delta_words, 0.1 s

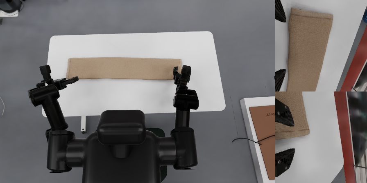R 311 1238 572, 20 54 82, 97 0 -24, 52. L -391 1188 483, 37 70 61, 90 -43 -5, 94. Camera 1281, 1 95 31, 100 -1 0

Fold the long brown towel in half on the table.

R down 7 away 4 tipaway 0 close 1
